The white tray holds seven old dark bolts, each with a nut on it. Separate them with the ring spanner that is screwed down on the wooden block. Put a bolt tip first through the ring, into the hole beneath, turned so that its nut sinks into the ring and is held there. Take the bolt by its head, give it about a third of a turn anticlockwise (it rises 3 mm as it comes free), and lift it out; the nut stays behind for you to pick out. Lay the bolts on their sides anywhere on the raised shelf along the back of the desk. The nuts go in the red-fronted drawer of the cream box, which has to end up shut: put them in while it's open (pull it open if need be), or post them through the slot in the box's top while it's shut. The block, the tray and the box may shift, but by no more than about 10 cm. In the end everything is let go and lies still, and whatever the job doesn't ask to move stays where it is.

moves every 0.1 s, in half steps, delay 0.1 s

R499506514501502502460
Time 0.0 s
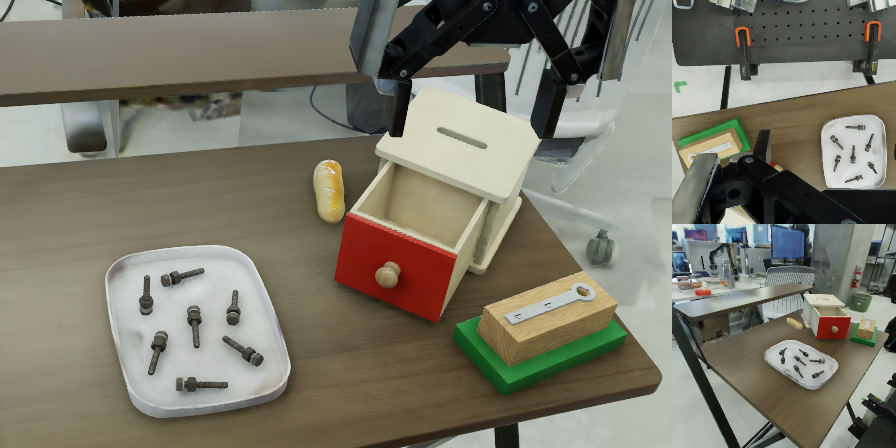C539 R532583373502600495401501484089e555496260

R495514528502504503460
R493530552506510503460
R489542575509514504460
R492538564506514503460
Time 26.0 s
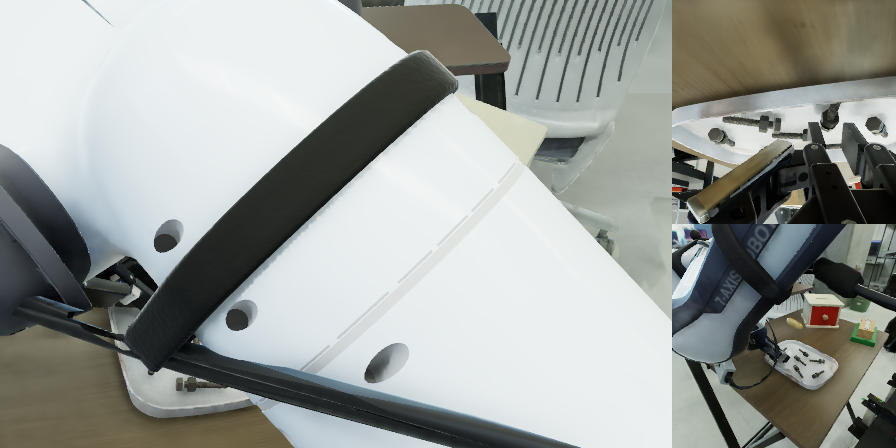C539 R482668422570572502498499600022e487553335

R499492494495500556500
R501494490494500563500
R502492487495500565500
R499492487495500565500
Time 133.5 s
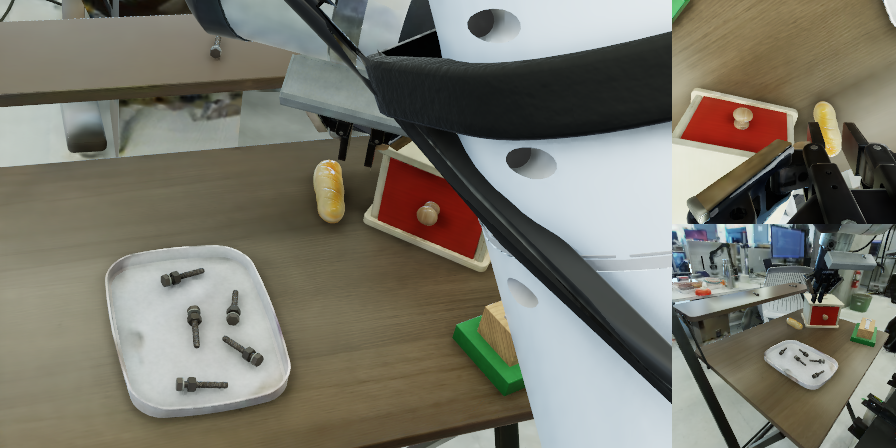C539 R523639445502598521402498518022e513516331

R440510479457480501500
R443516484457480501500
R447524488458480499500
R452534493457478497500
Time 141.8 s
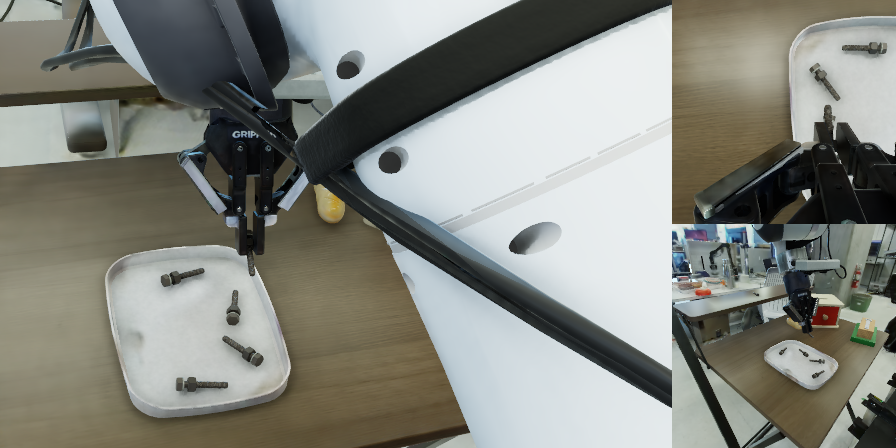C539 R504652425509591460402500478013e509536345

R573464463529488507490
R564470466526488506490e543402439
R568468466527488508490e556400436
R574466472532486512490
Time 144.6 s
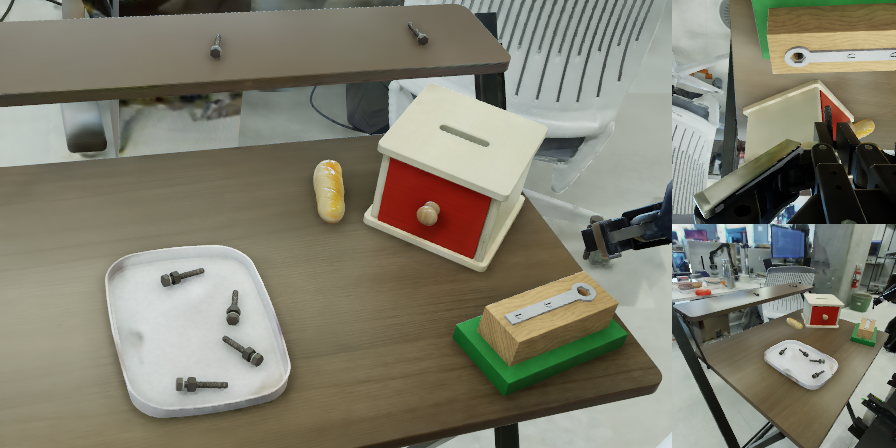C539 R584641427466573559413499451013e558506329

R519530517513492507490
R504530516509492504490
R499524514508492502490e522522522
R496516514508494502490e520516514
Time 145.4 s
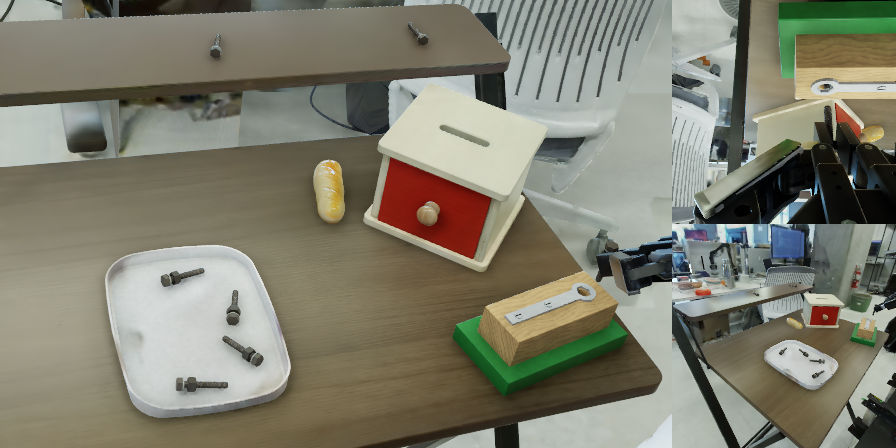C539 R588648428464569562413500450013e562511335

R490510510505494502490
R492504509505494502490
R494498510505496502490
R494494510505496502490
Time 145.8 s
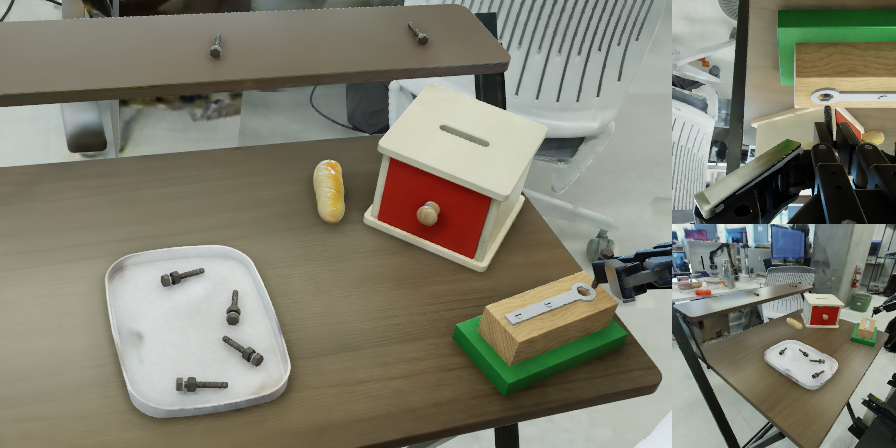C539 R588651428464570562414500450013e562512337

R492494509505496502490
R492494509504496503490
R492496507
R496496505
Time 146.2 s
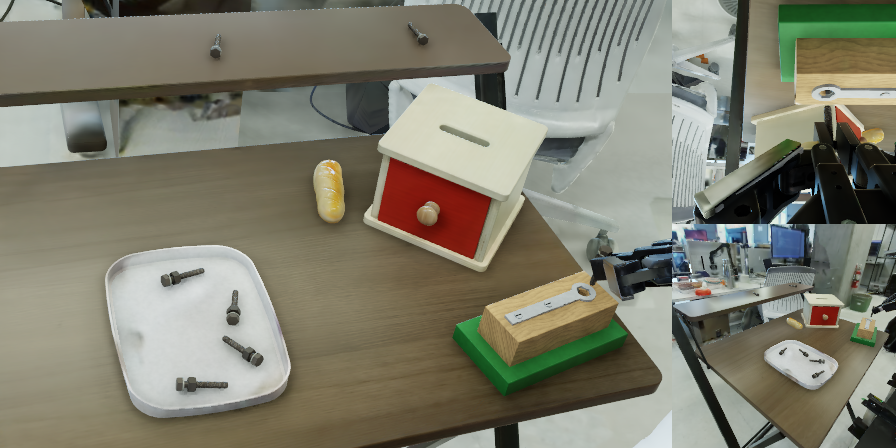C539 R587650429463569563414500449013e563513337

hold
hold
hold
hold
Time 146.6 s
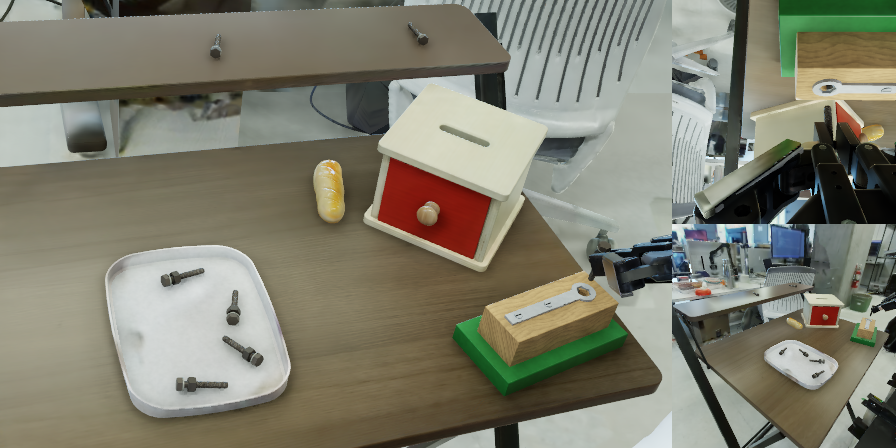C539 R587650430462568563414500449013e563513337

R499506498
R501508497
R501512497
R502514499
R502514499
R501514502
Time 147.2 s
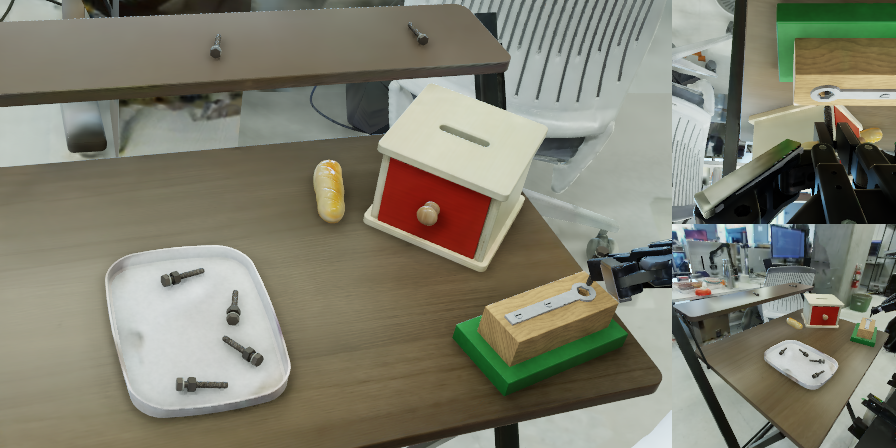C539 R587651429462568563414500448013e563513337

R501512502
R502512503
R502508503
R502504503
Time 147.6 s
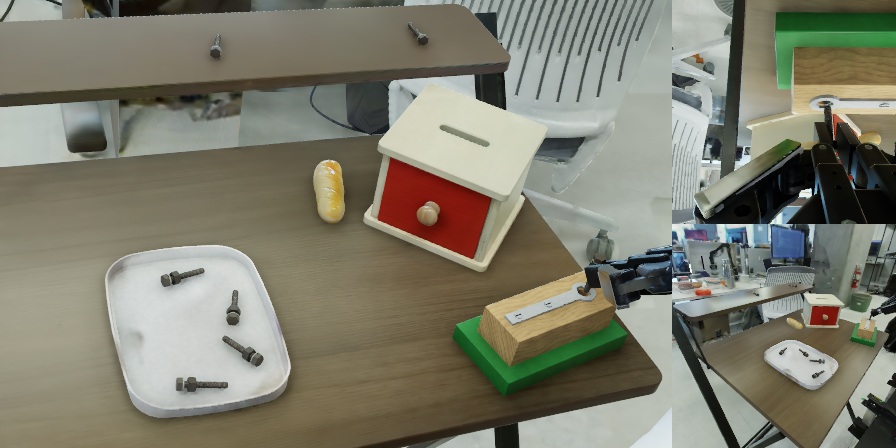C539 R587653429461568562415499448013e564514338

R502502503
R502500503
hold
hold
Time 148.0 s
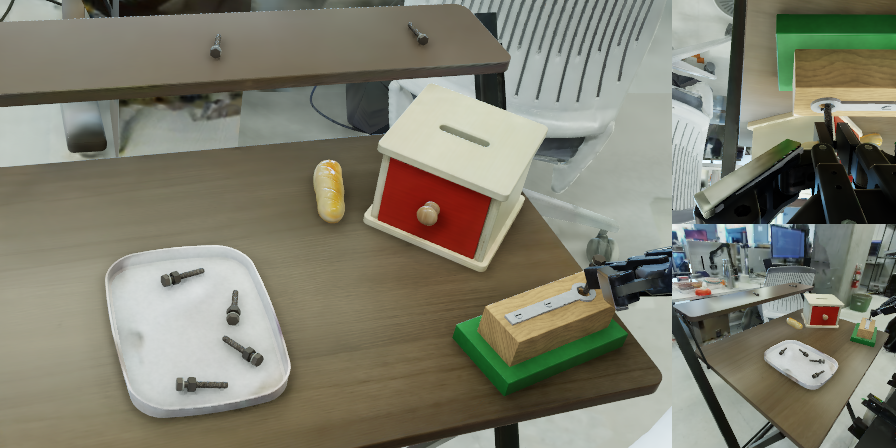C539 R587653429462568562415500448013e564515339

R501504502
R501506502
R501510502
R499510503
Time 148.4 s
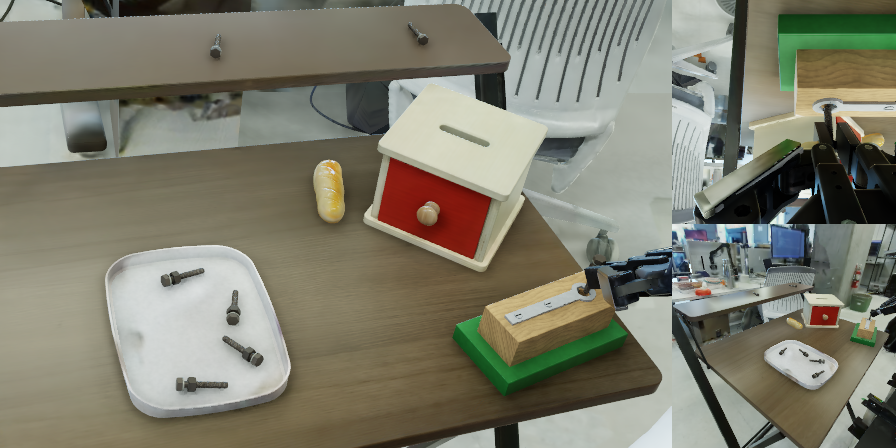C539 R587654429462568563414500448013e564515339

R501512502
R501512502
R502512499
R500510500
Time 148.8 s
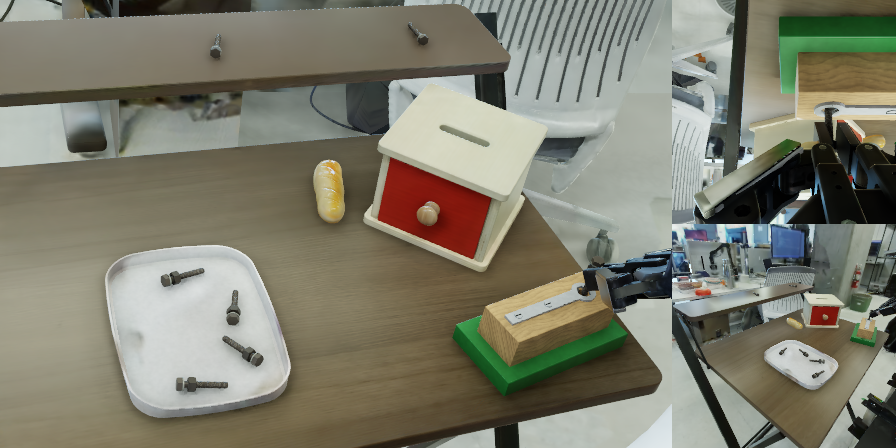C539 R587655430462568563414500448013e564516340

R501506497
hold
hold
R502504499
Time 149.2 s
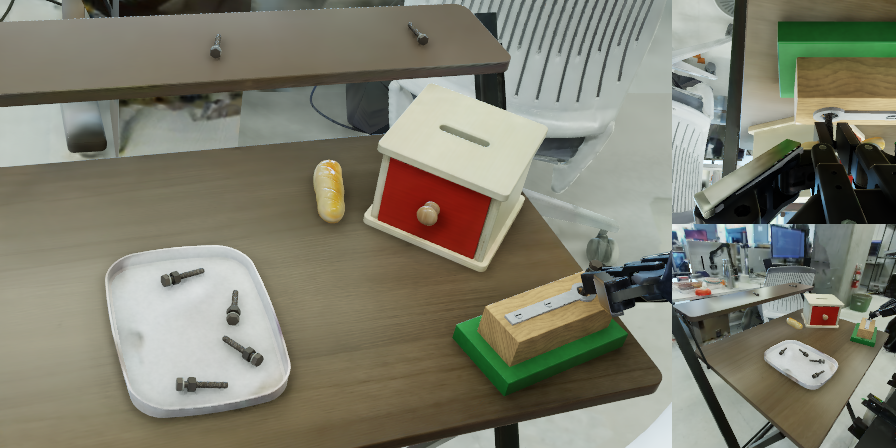C539 R587656430462568563414500448013e564516340

R502508499
R502508499500500500527
R500506500500500500527
R500504500500500500527
R500502500500500500518
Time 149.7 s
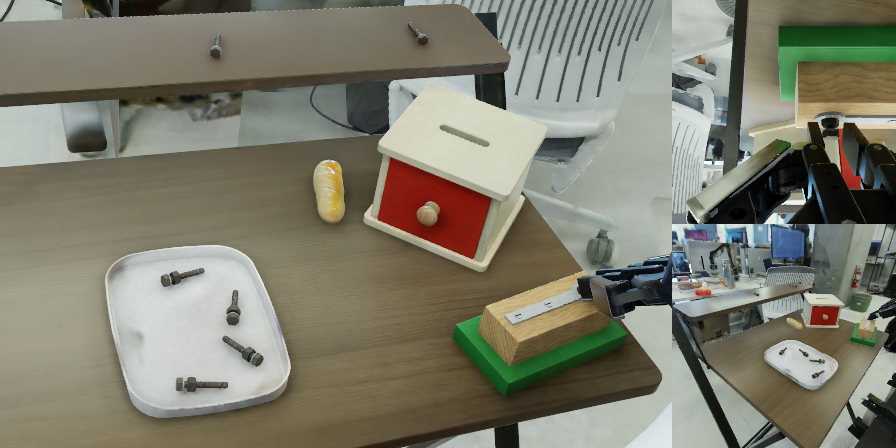C539 R587657430462568563414500448027e564517341

R498492501497502499508
R498484501495504496500
R498478501486510492500
R499472498477516488500
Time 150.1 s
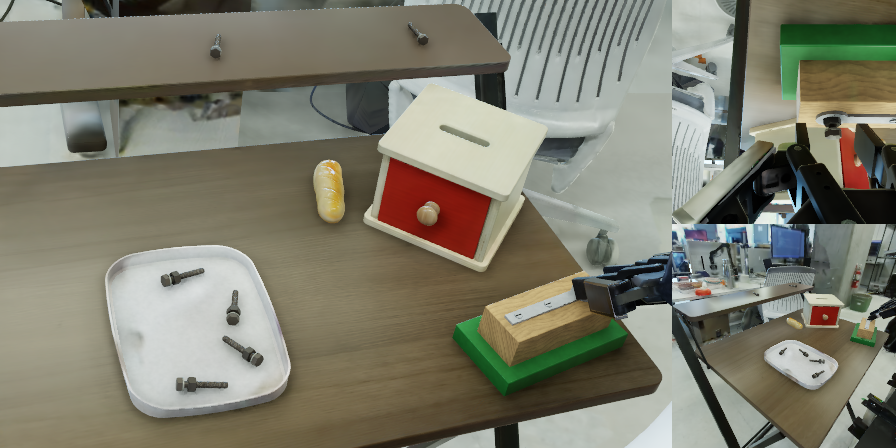C539 R587656430463568563414500449040e564517341

R495474498465522483500
R489476497459526480500
R487480498456528479500
R489486497454530480500
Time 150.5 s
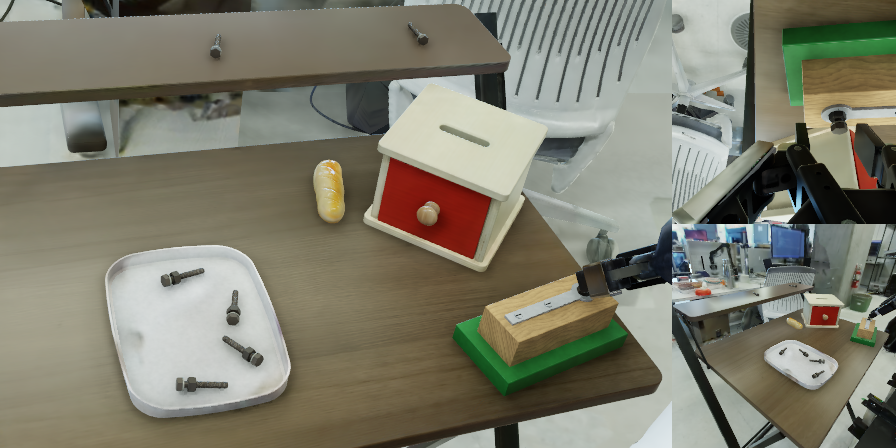C539 R588655430474579555409499458040e559515340

R495488496455530482500
R503490496455532482500
R510490497455534482500
R512492498455534482500
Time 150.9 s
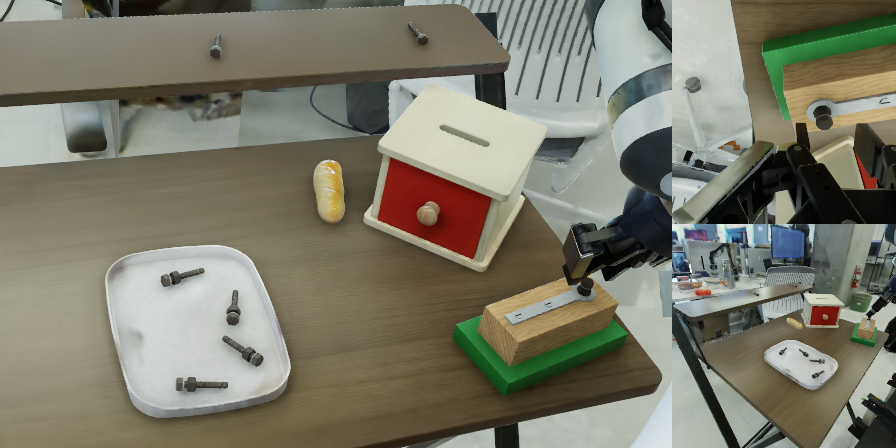C539 R585654430485592537405496470040e551514340

R509496500455534482500
R505498502454534484500
R507502505455532486500
R509504508455532486500
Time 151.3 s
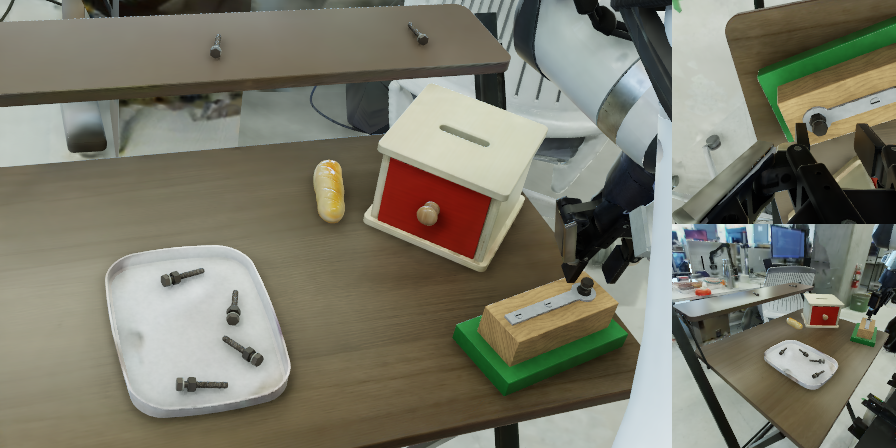C539 R585654429494598516401496485040e542516342

R513510511468524488500
R516514512481516487500
R515514510491508489500
R512510505494504490500
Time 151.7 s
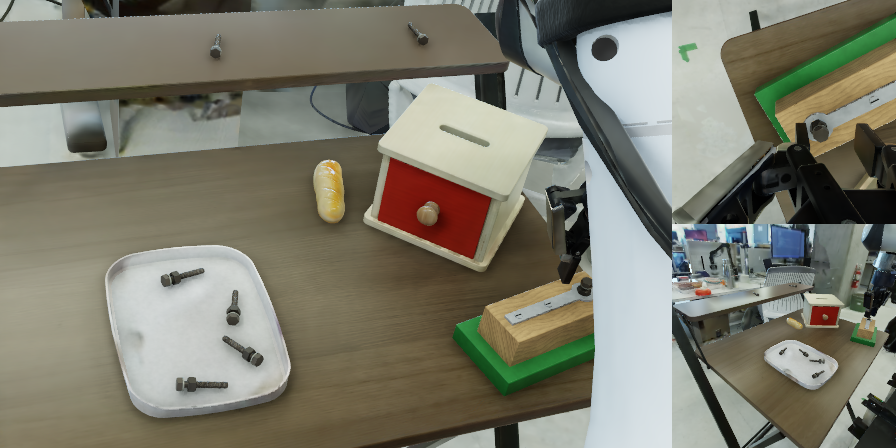C539 R585656429496600502400496496040e538521346

R507504505496504493500
R506496506496544493500
R504492507497584495500
R502490508499614494500e467512503
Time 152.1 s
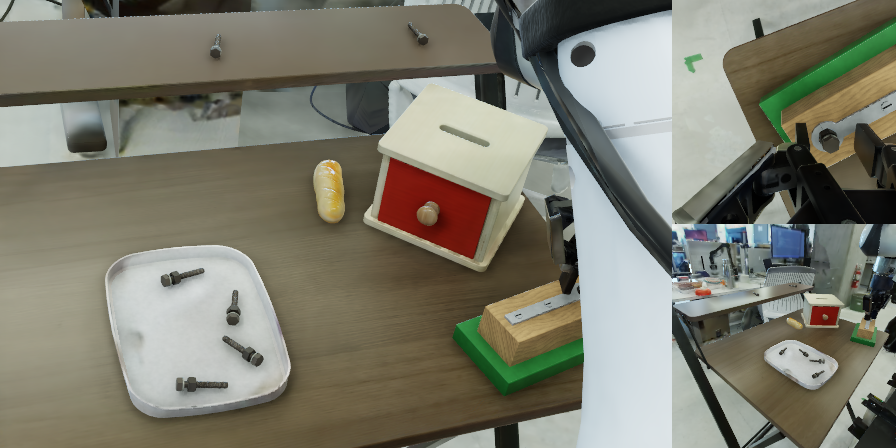C539 R586659429497600500400497507040e536524348

R499490510499626494500e462514501
R496490509499632494500
R496490509499634494500
R498488508499596494500
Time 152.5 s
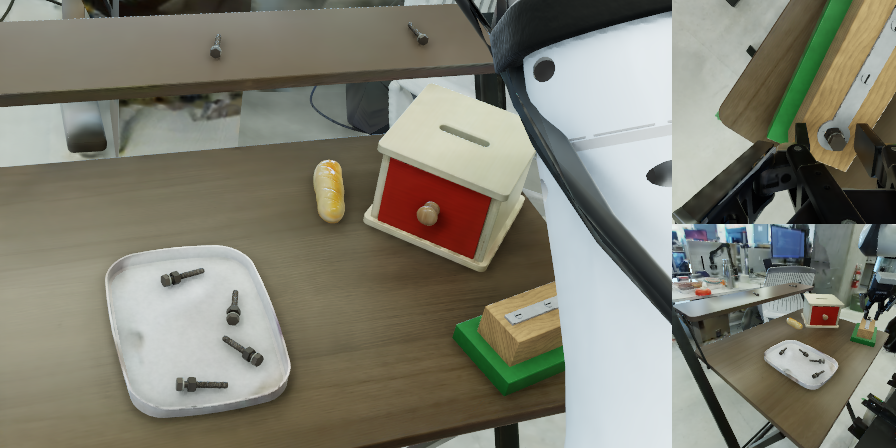C539 R587659429497600500423498564040e533526349

R499490510499556494500
R499490510500528496500
R498488508500514496500
R499486507500508496500
